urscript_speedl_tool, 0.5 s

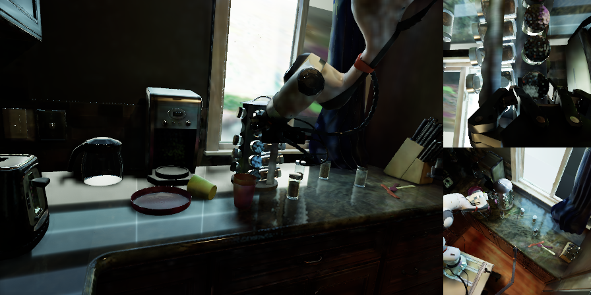R 147 109 915, -19 48 86, -98 0 -22, 43. Camera 349, 1 19 98, 100 -7 0

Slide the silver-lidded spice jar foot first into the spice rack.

speedl(in_tool([-0.001, 0.000, 0.000, 0.00, 0.00, 0.00]), a=5)
rq_move(245)
